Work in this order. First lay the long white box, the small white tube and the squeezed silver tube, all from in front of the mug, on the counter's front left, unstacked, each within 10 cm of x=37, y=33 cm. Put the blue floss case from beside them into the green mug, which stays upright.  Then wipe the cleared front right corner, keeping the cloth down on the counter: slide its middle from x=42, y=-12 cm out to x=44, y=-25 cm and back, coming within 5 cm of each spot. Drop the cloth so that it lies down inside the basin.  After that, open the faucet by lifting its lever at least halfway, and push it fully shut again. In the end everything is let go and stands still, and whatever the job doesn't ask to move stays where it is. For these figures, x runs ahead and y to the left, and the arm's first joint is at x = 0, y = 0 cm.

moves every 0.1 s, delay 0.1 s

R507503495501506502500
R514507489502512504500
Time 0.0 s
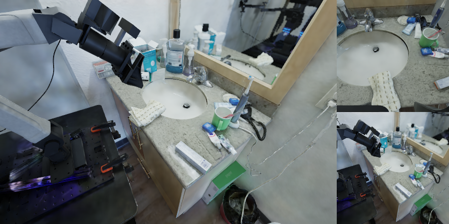C544 R472574361564567538551500414075

R531515477504523509500
R546524466505533513500
R557535457505541516494
R560541453506545518494
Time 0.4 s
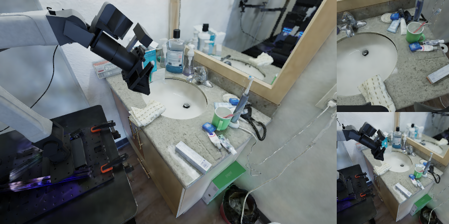C544 R482578354566571525529506405072

R560544452506546518500
R558546451506546518500
R553549452505545518494
R549552453505544518495
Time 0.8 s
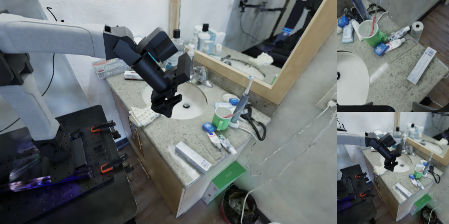C544 R504590339560580500482513402067

R543552456504539516500
R538551460504536515500
R527541470503526512500
R520531479502518509500
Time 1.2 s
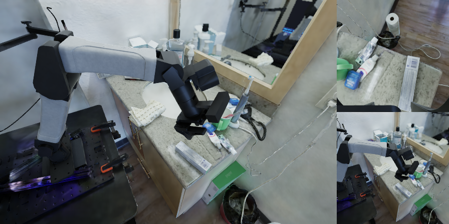C544 R523604325546587483445513417063

R504520489501510507500
R496513495500506506500
R491511498500503506500
R492511498499502506500
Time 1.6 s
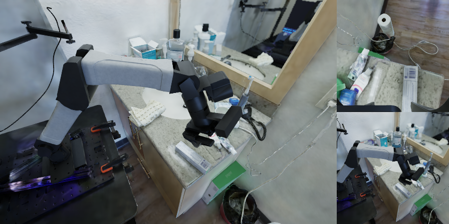C544 R528608321542588480436513424063

R493510498499502505500
R494511499499502505500
R494512499500501505500
R495511499500501504500
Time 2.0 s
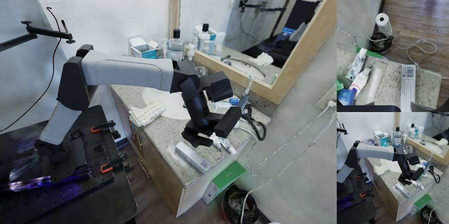C544 R527608321540589479435511425063

R497506500
hold
hold
hold
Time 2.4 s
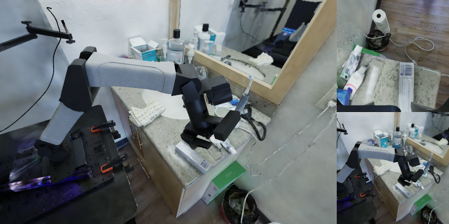C544 R526611321537590478434509425063

R499505497500499501500
R497510494500498501500
R494517492499498503509
R490521489499498504509
R495511491
R500502494
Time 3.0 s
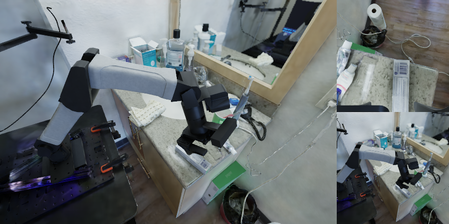C544 R523617319532592478434505425073

R504495497501498497500
R505494499501498497500
R504494499501498497500
R504494500501498497500
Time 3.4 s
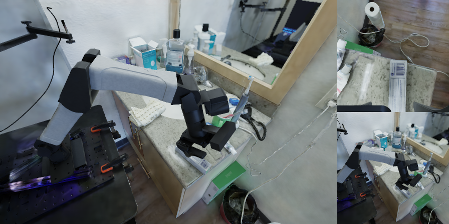C544 R522618318532592477434504425072

R503494500501498497500
R502495500
R500494501
R500493501
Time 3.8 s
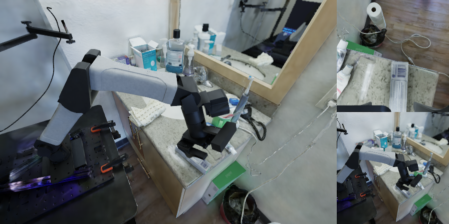C544 R523618318533592478435505424072

R501492500
R501494500
R500498500
hold
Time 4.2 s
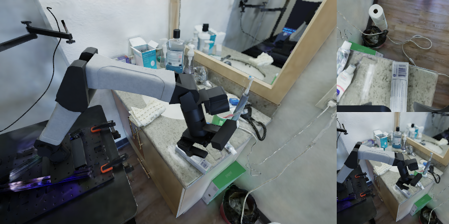C544 R523616318535591479436507424072

hold
R499507499500501502500
R498512498500501503500
R497518497500501505500
R496525495500502506500
R495531495500502508500
R495537495499501509500
R494539496499501510500
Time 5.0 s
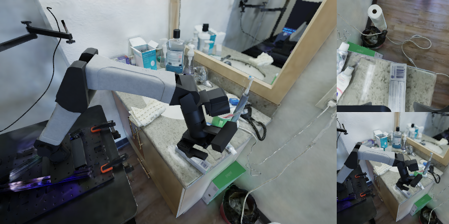C544 R523617317533592479435506424072

R494536497500501509500
R495530497500501507500
R495526497500501506500
R496523498500501506500
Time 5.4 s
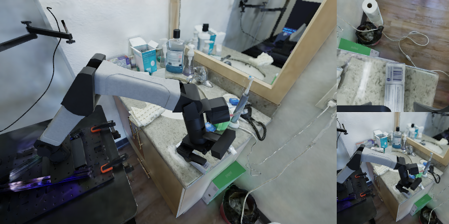C544 R522623316529593478434503425072

R496523500500501506500
R496523500500500506493
R496520500500500505493
R496518500500500505487
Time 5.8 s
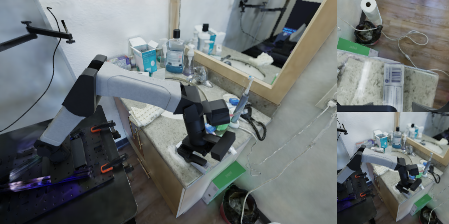C544 R522624316528593478434502425067

R497518500500500505487
R497516500500500504487
R498510500500500503487
R499501500500500501487
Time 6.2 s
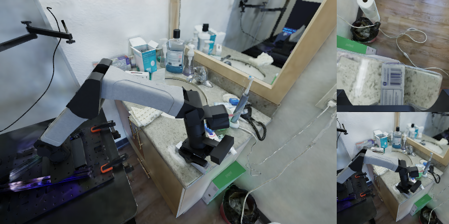C544 R521629316524594478434500425041

R500497500499500500487
R500497500499500500493
R500498500499500499487
R501498500500501499487
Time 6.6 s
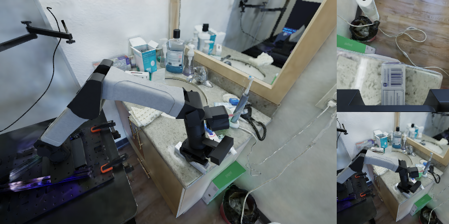C544 R521629316524595478434499425031

R501498500499501499493
R501498500499500499493
R501498500499500499493
hold
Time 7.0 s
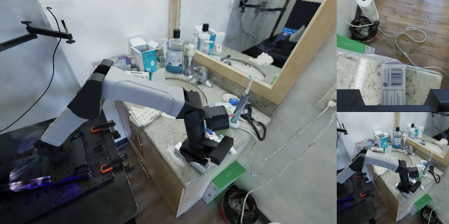C544 R521629316524595478434499425031

hold
hold
hold
R495490500500500501490
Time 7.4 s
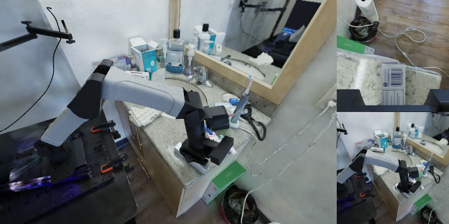C544 R521629315524595477434499425031

R490482501500501503490
R485462503500500504490
R484441505
R486432514500493499490
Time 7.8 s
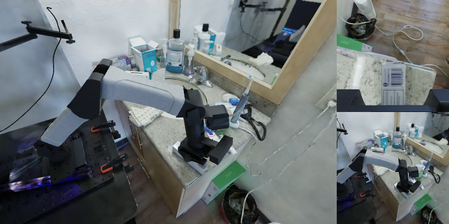C544 R519626315520595477434496425031

R485431524500486497490
R481447539499474498490
R481464549498464499490
R478480558498455501490
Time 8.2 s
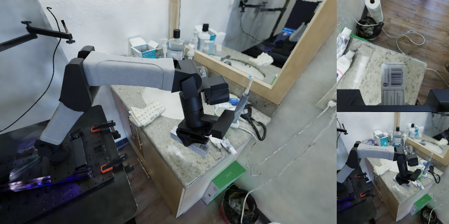C544 R517608322528594479444498417031

R475491561497450503490
R476495560497448503490
R479493559498447501490
R480490557499447500490
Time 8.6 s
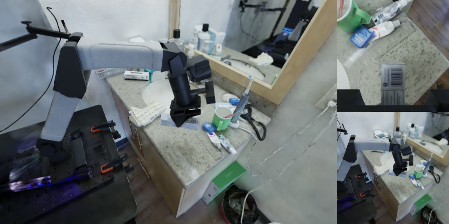C544 R510606339530595488483493402031

R480488557499447499490
R479488558499446499490
R476490559499446499490
R473491559499446499490
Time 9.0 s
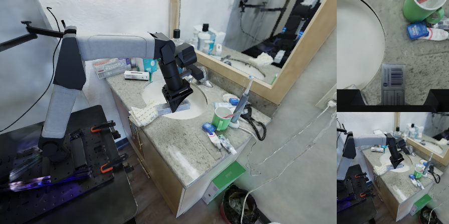C544 R502605360531595504541490409031

R471491559500446498490
R468491558501447497490
R466491559501447496490
R463492559502446496490
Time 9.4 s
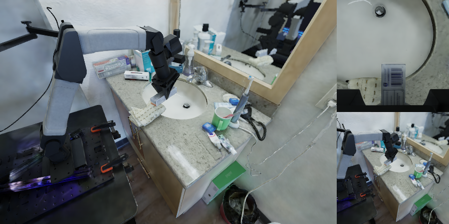C544 R493604379525595517581489443031

R462493559502446495490
R460494557503446495490
R459495555504447495490
R457494554505446494490
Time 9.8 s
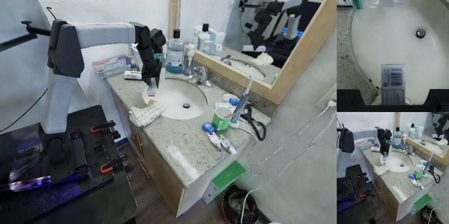C544 R482605396517595527598487486031

R455495553505446494490
R453495551506446494490
R452496549506446494490
R451498547506446494490
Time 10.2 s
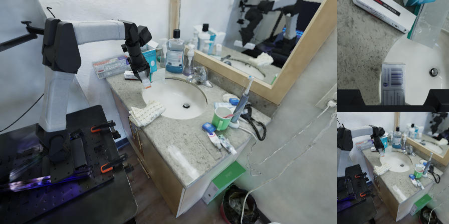C544 R466605414503594535588481543031

R450501545506446495490
R448503545505447496490
R447506545504447496490
R450513542501452498490
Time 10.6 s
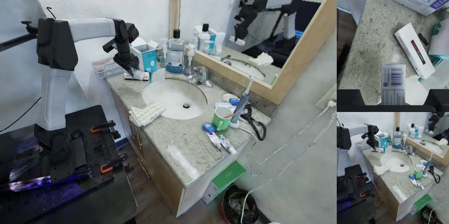C544 R452604427491592538559474577031

R451519535497457500490
R461531524492468503490
R470539514488477505490
R482544504488487506490
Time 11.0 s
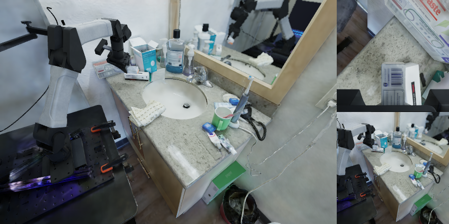C544 R438607441479592532520472594031

R490545499489493505490
R494538495493497505490
R496529499497498503490
R496522500499498503490
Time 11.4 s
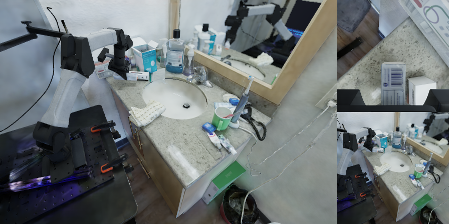C544 R435620443474594520511482598031

R497519501
R497515501
R496515500500499502490
R496510500
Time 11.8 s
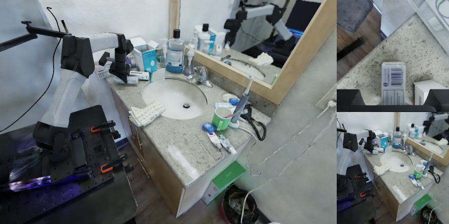C544 R434626442473595518511485598031

R497503502
R498501503501499502522
R497501502501499502522
R497501501501499502517
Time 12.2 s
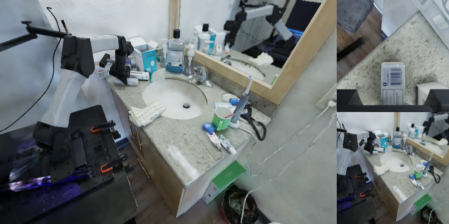C544 R434628442473595518511485598044

R497501501
R497501501
R498501500
R498502499
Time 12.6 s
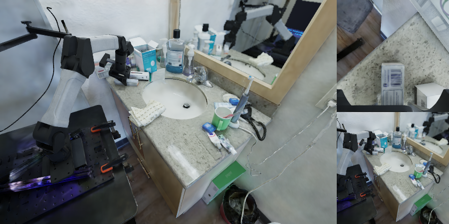C544 R434628443472594518510484598052

R499502499
R499502499
hold
hold
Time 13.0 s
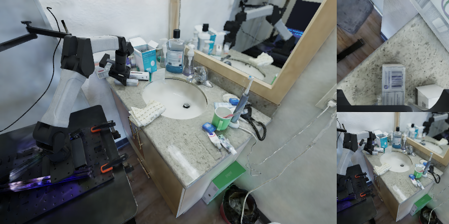C544 R433628442471594518510484598052

hold
R501490498499500500500
R501481495498499500500
R506460496504500499500
R511445497509500497500
R523443489511504496500
R532441483512506494500
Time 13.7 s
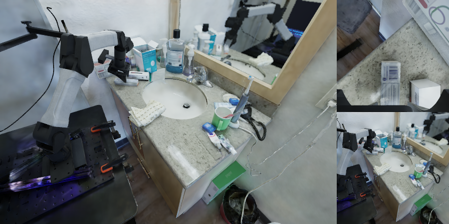C544 R435620442472593522510480598052

R548455472510512494500
R561471465507516494500
R571484457504520495493
R577490453503522495493
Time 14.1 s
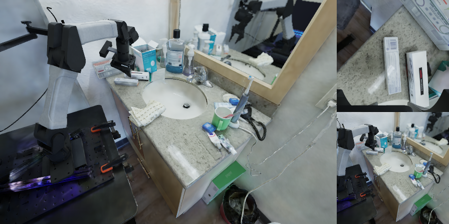C544 R449607432479592533521471593049

R578488450503523494495
R577485450503523493500
R575483449504523492495
R573484447503523492500
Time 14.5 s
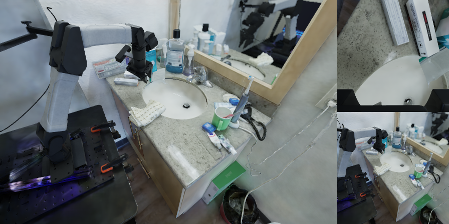C544 R475606415490592538542469585040

R570488442502523493500
R568491439502523493500
R565493435502523493500
R563496433501523493500
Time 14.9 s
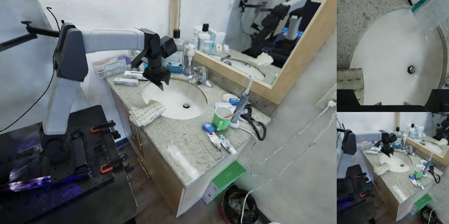C544 R498605396504591541560465572038

R559497431501523493500
R558500430500523492500
R554506427500523494500
R552511425499522495500
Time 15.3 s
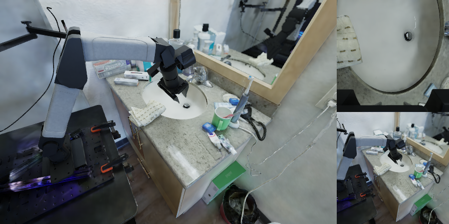C544 R517605372520589540574459554038

R550517424499522497500
R550523423498522498500
R548520429498521498500
R546514435498520496500
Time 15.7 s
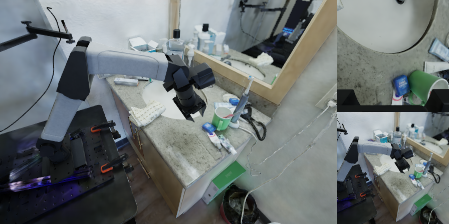C544 R532610347530589534583458536038

R537507452499515496500
R528504466499511496500
R517503482499507498500
R509504493499504500500
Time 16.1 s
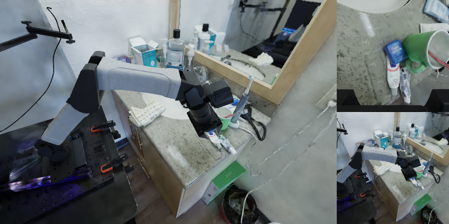C544 R542612331538588529586455524038

R505505498
R503505499
R502506499
R502506499
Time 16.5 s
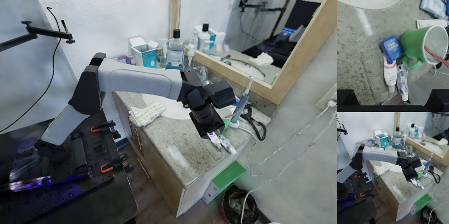C544 R544611329540587529586453522038

R500506499
R498505499
R498503500
hold
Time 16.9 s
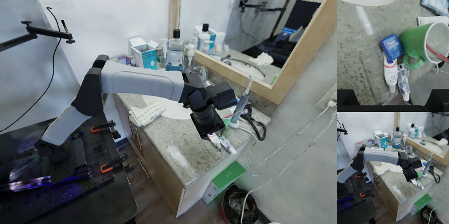C544 R544613328539588527587455521038

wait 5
R505505500500499498500
R510511500500498498500
R515521500500497498500
R519529499501497498500
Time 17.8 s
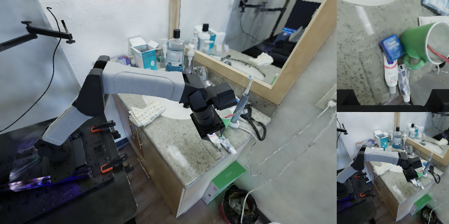C544 R545615329539588527587455521038

R518527499501497498500
R516520500501498497500
R514509501501498496500
R514501500501498495500
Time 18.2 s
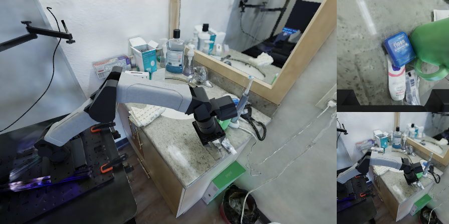C544 R547625329536589527588458522038

R514498500501498495500
R512500500501498495500
R510503500501499497488
R508504500501499498488
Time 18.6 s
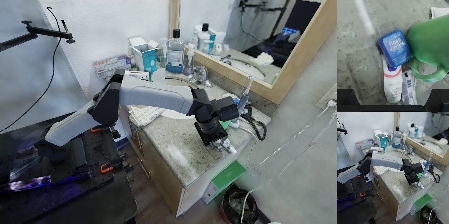C544 R550626329538588527587456523034

R507505500501499498491
R505505500
R505504500
R504504499
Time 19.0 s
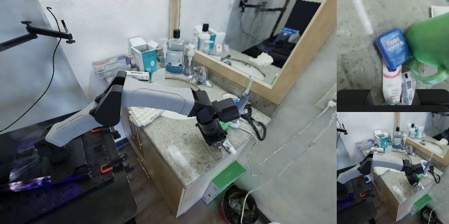C544 R551628330539588527586455523020

R504503499
R504502499
R504502500501499498495
R504502500501499498495
